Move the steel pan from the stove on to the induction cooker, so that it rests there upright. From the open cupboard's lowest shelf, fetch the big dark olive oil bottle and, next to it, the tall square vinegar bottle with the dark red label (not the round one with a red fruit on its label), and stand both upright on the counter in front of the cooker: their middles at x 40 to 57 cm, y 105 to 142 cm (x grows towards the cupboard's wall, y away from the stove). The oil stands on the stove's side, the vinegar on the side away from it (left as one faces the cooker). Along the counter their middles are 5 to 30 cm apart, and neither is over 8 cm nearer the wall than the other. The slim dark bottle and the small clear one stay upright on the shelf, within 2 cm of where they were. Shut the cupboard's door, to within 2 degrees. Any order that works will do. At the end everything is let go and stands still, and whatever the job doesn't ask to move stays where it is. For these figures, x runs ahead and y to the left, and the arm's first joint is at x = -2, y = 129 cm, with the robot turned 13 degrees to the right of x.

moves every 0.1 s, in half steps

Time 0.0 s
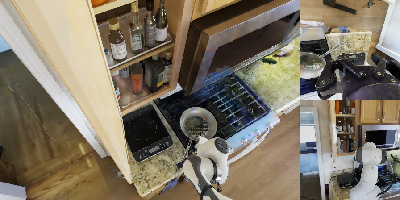C560 R548782311470595501415474455088e581675199

R505510510503508497500
R509522522506514497500
R517540540510528493495
R523556554512538490495
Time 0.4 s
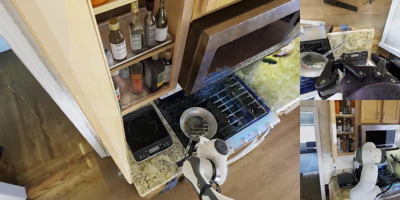C560 R549785314472596506411476460084e580675201

R529566563515544487493
R531572567516548485500
R535574568515550484495
R537572569515550484500
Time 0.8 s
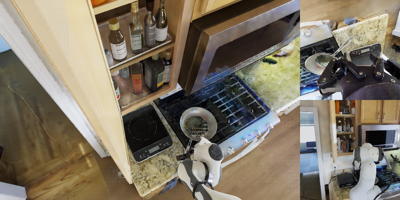C560 R553795324480596520403484480077e576675209

R538572571515550484494
R540570572516550485500
R537572572516548485494
R537572572516548485500
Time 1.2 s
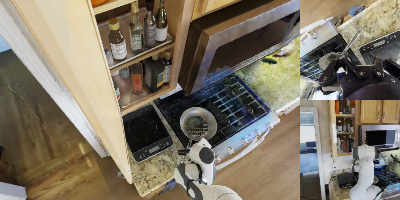C560 R558805333494595532400493503070e571677221

R534572572517548488495
R531566572515546490500
R528552564512538492500
R523542560512532492500
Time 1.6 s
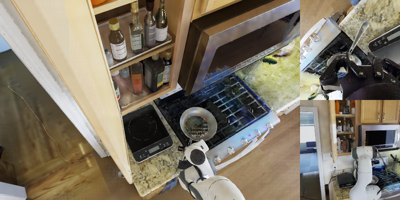C560 R562814340507592538403498523066e568680233

R518532555511526494500
R513526550510522493500
R513522545508520494500
R511520541508516494500
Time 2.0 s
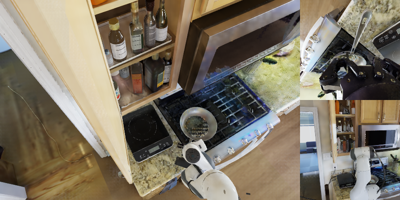C560 R563818345513591540406499534066e563684239

R510512531507512495500
R510512528507510495496
R511510526506508497500
R511510526507510495500
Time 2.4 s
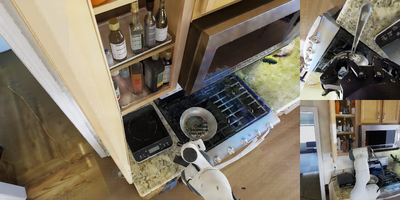C560 R564820347516590541407499538062e560685242

R511510526507510495500
R508508524506508497500
R506506520504504496500
R506502517
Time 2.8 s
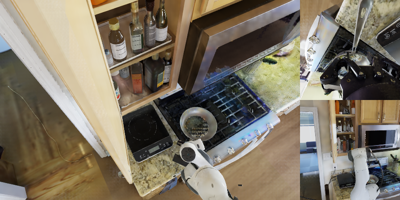C560 R565822349519589541409500541062e557687244

R506498514
R505496513
R505496510
R505496510
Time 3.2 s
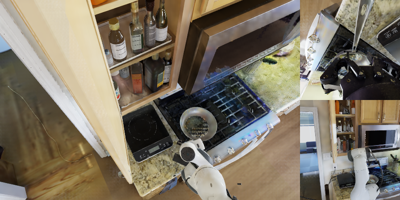C560 R565822350520589542409501542062e556688244

R503498506
hold
hold
hold
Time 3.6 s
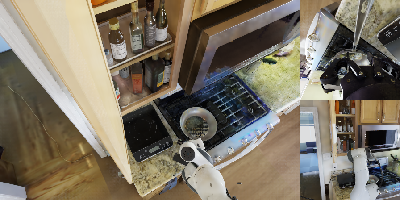C560 R566822351520588542409501542062e556688245

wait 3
R506518503
R513536507499498501500
R520558513
R526572519500496500500
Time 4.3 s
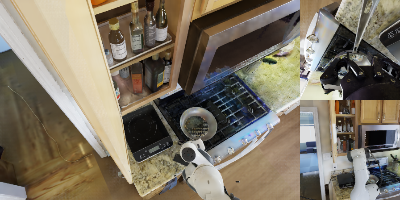C560 R567826351520588543409500541062e555690248

R524574525
R519572529
R517562532
R513554533
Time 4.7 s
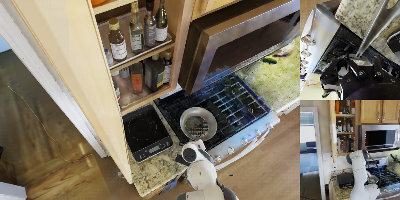C560 R570834353520588543408502539062e551697255

R510544531
R505538527
R502526518
R499516513500504506500
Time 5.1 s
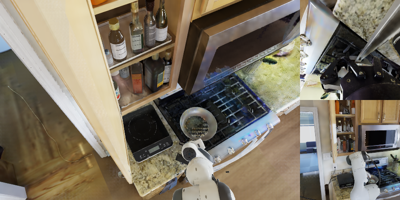C560 R571840356520588543408502538062e549702260

R497508509500504506500
R497504506500504506500
R499502504500504506460
R499502504500504506460
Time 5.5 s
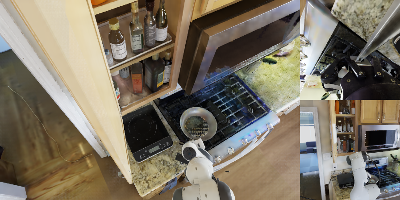C560 R571841357520588543408501540053e550703260

R499502504500502503460
R500500503499500501460
R500498500500498500462
R501498499499496499472
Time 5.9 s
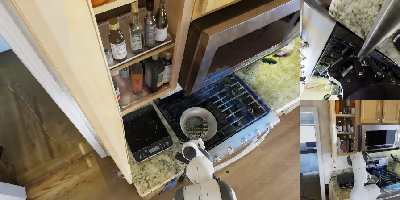C560 R571841358518588543409499541019e551703261

R503498497499498499481
R503498497499498499481
R503498497499498499481
R501498496
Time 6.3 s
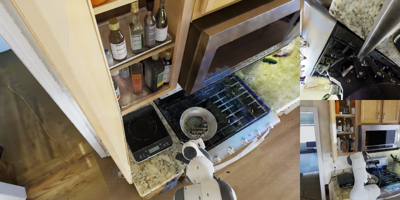C560 R571841358518588543408500540019e551703261

R501498496
R501498496
R500498497
R500480497503500497490
R500462497507500495490
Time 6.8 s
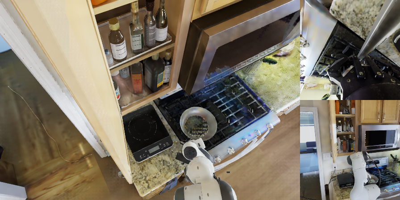C560 R571841358519588543408500539019e550703261

R500438497511500494490
R499414499517502494490
R496400502518502495490
R493394505521504498490
